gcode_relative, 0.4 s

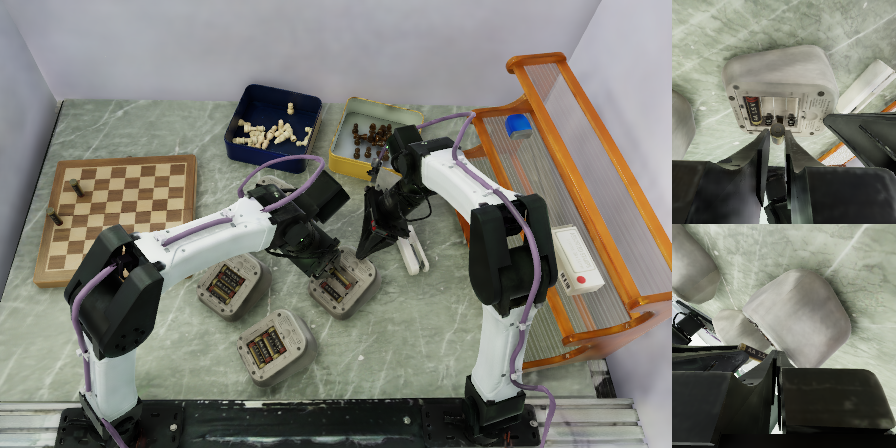R 302 -107 85, -14 55 -82, -2 -83 -55, 0. L 259 -45 93, 23 -24 -95, 67 -67 33, 13. Camera -171 -6 968, 51 -5 -86, -2 -100 5

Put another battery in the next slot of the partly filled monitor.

T2 G91 G1 X0.4 Y-0.1 Z0.0 A-0.4 B-0.1 C0.1 S0.0
